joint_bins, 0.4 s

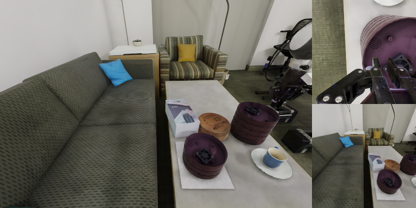R joints -12 59 -1 -93 14 154 -14, 638 -144 208, 3 7 -100, 20 98 8, 18. Camera 264 472 547, 82 -13 -55, -17 -98 -3

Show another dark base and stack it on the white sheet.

125 135 127 139 126 123 126 54
